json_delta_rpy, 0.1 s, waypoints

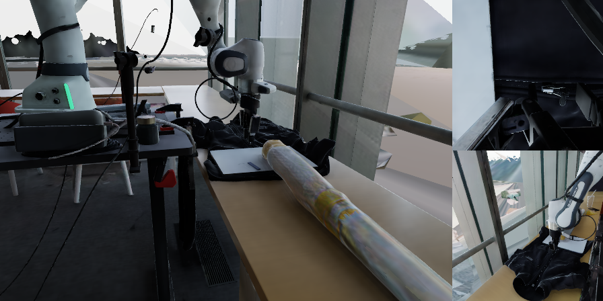R 587 -18 41, 0 1 -100, -4 100 1, 45. Camera 243 -1041 357, 23 92 -32, 97 -24 1

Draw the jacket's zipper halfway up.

{"arm": {"position": {"x": 1.5, "y": 1.7, "z": 0.5}, "rotation": {"roll": -0.1, "pitch": 0.1, "yaw": -1.7}, "grip": 0.53}}
